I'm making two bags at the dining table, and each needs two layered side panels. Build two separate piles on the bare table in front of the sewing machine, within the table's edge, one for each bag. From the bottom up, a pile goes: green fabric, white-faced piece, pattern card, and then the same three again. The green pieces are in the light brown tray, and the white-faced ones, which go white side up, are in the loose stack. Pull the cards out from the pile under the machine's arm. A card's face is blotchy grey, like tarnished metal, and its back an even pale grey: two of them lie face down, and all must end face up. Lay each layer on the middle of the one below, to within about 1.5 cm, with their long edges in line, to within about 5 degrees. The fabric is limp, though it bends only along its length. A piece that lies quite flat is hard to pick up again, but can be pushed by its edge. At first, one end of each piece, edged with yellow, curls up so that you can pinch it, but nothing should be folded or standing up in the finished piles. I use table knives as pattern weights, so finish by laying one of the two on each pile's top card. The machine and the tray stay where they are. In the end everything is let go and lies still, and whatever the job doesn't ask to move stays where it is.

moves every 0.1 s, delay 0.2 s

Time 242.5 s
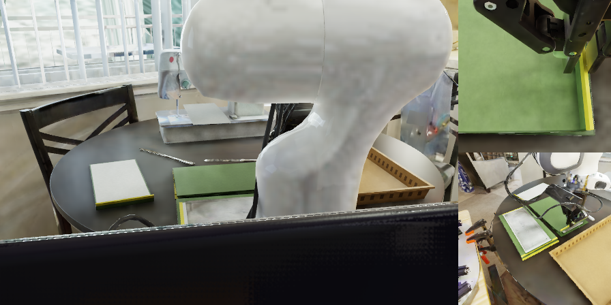C520 R542598491500600499402500482019e526450410

hold
R500498499
R500498498
R500498498
R500498498
R500498498
R500498498
R507500499
R513500500
R516501501
R517503502
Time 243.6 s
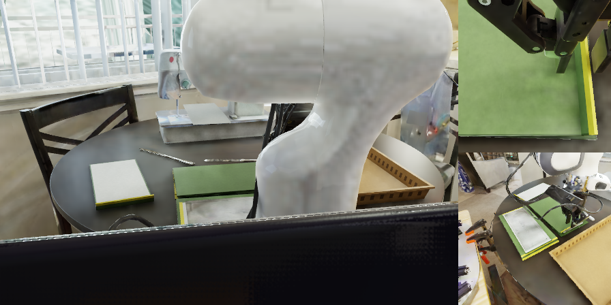C520 R542598491500600500402500481027e527450411

R516506502
R514508502
R512510502
R511511503
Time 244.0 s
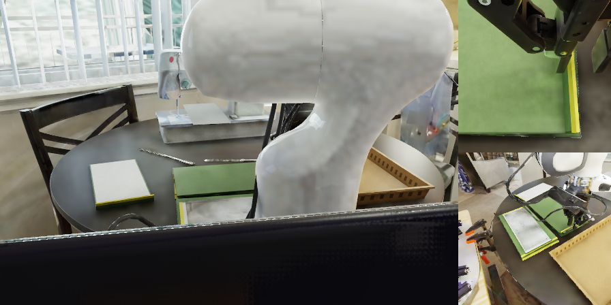C520 R545598491500600500402500482027e528450411

R509511503
R507510503
R506510503
R505508503
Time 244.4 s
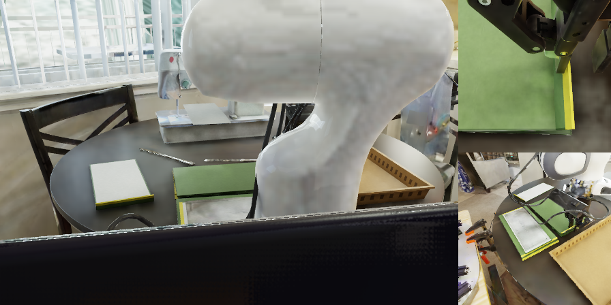C520 R547600491500600499402500481027e529452412

R504506503
R504505503
R503504503
R503504503
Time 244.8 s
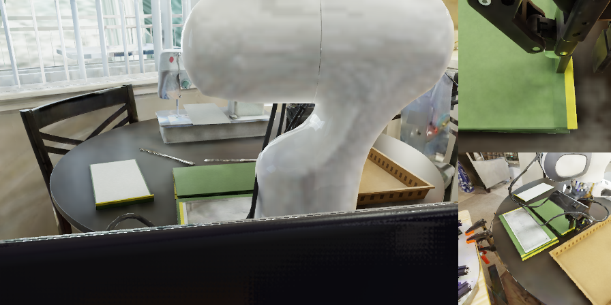C520 R548601491500600499402500481027e529452413

R502503502
R501502502
hold
hold
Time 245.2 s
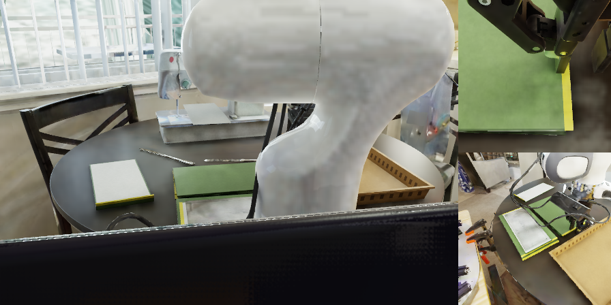C520 R549602492500600499402500481027e530453414

hold
hold
hold
hold
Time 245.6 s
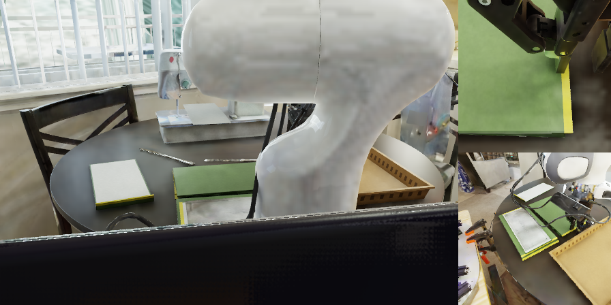C520 R549602492500600499402500481027e530453414

R500496499
R500492499
R500482499
R500472498
R496468496500494500500
R492468492499487501500
R481471484498480501500
R473474478497476501500
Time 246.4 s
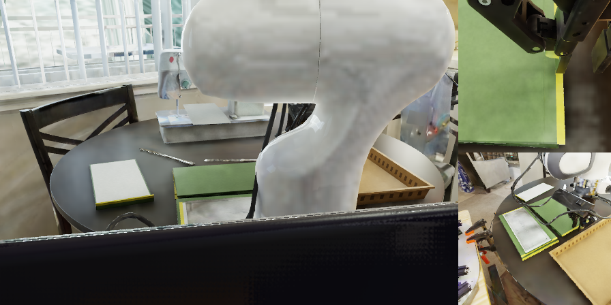C520 R549598495501600502403502478027e530452412

R464477473497475501500
R457479469497475501500
R465482471497481501500
R465484471497482500500
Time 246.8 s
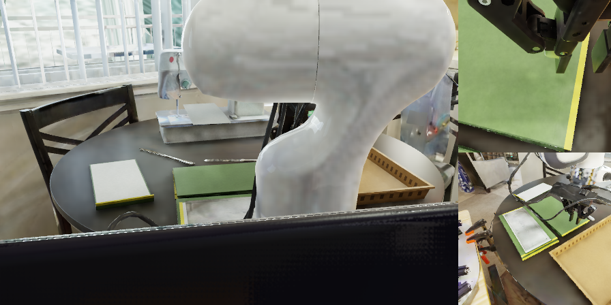C520 R542593494501600502410502456027e529448408

R465485471498482500500
R463486471498482499500
R459487470498482499500
R456488470499482499500
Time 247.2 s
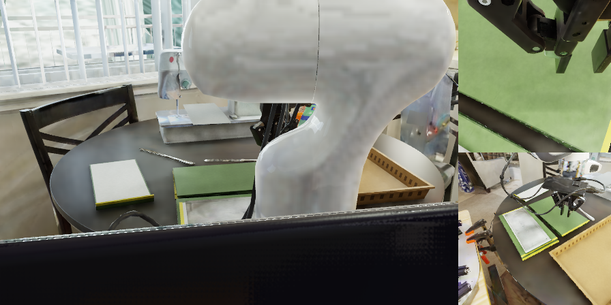C520 R530590489500600501420500440027e527444405

R455489470499482500500
R468490475499487500500
R469491477500488499500
R469492477500487499500
